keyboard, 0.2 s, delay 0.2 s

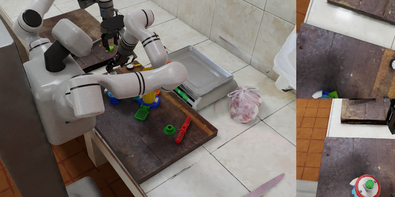R -130 757 996, -33 87 37, 76 1 65, 58. L -159 749 1149, 4 100 -1, 60 -2 80, 48. Camera 1010, 0 68 73, 100 0 0

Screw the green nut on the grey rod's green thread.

R> d2 r6 s3 k1 l1
